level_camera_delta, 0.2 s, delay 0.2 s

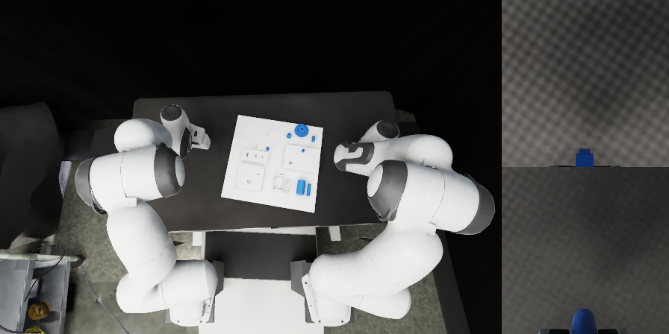R 425 1099 405, 1 100 0, 98 -1 -19, 16. L -271 1129 481, -2 100 0, 99 2 -17, 9. Camera 1173, 0 95 32, 100 0 0

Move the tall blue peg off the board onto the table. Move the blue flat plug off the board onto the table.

R507526501499498502484 L499513496500502498491
